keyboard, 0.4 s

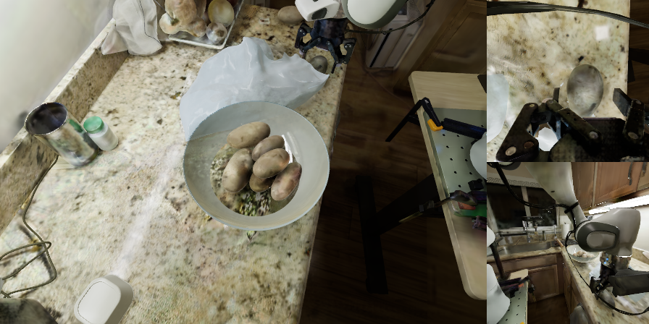R 203 548 585, 1 100 0, 89 0 -45, 80. Camera 585, -1 89 46, 100 1 0

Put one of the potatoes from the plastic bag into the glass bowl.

> f11 x1
